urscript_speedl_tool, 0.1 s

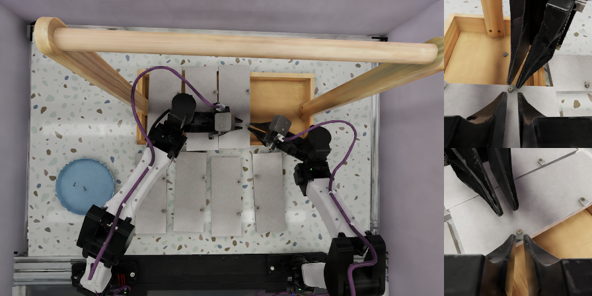R 136 814 68, -85 24 46, 48 3 87, 9. L 91 790 74, 98 20 2, 3 -6 -100, 15. Camera 900, 5 100 1, 100 -5 0

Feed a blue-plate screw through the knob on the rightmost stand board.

speedl(in_tool([0.000, 0.000, 0.000, 0.00, 0.00, 0.00]), a=5) # right
rq_move(243) # right
speedl(in_tool([0.000, 0.000, 0.000, 0.00, 0.00, 0.00]), a=5) # left
rq_move(213) # left
